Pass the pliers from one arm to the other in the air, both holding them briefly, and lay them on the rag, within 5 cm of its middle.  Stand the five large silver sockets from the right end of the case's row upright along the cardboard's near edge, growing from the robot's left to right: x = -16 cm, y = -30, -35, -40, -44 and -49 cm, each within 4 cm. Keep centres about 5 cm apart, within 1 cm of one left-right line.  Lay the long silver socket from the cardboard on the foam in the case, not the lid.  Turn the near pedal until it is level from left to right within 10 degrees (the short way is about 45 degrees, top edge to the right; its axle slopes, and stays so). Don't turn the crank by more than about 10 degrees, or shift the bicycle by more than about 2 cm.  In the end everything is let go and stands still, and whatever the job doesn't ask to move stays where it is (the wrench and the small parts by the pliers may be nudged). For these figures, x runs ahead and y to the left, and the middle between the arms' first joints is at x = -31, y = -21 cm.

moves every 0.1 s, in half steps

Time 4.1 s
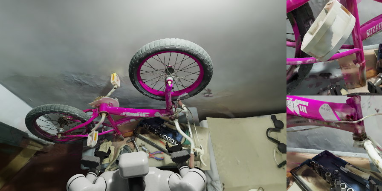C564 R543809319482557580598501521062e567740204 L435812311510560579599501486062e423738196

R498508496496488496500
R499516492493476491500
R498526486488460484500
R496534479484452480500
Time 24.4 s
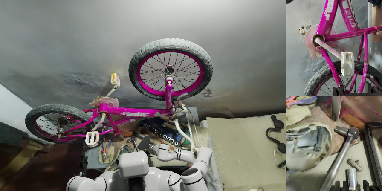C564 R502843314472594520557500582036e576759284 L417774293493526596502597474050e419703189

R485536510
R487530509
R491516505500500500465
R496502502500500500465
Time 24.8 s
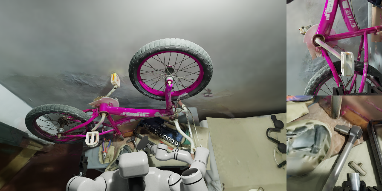C564 R500849315472594519557500582024e573761284 L417774293493526596502597474050e419703189

R498498500500498500477
R498498500500500500481
R498498502502500500481
R498498502502500500481
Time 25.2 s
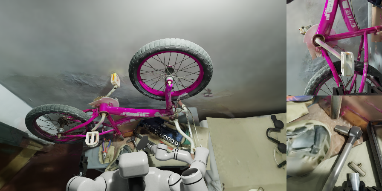C564 R500849316472594520557499582020e573761284 L417774293493526596502597474050e419703189

hold
hold
R507474495
R515450490
R530448516500494500490
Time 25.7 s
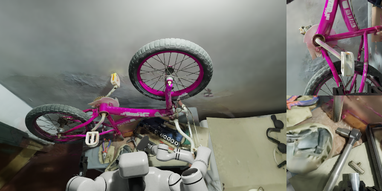C564 R500844314472594520557500582020e575760284 L417774293493526596502597474050e419703189

R544458541500490500490
R555472583502486498490
R557486601502480498490
R550504592502488498490
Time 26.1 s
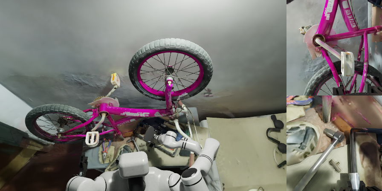C564 R508838326469594515546501589020e583749293 L417774293493526596502597474050e419703189

R536514569502494498490
R517528530
R506534515
R500524500500500500514
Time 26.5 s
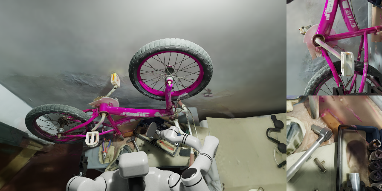C564 R513843334469594515543500590021e582747295 L417774293493526596502597474050e419703189

R500508500500500500513
R502502502500500500511
hold
hold
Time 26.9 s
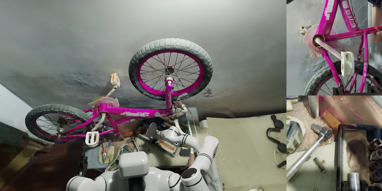C564 R513844334469594515543500590032e582748295 L417774293493526596502597474050e419703189

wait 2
R500476502
R500452500
R521446492502508502508
R549456479504518502508
